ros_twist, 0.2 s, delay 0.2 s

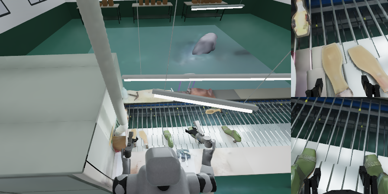R 482 -355 242, 77 20 -60, 26 -96 1, 72. L 471 224 102, 80 -10 -59, -11 -99 2, 72. Camera -95 79 1362, 68 0 -74, -2 -100 -2

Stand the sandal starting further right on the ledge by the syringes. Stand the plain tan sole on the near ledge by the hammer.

right_twist: {linear: {x: 0.047, y: -0.159, z: -0.149}, angular: {x: -0.09, y: 0.38, z: -0.03}}
right_gripper: {position: 0.072}
left_twist: {linear: {x: 0.039, y: 0.016, z: -0.074}, angular: {x: 0.04, y: 0.19, z: 0.41}}
left_gripper: {position: 0.072}
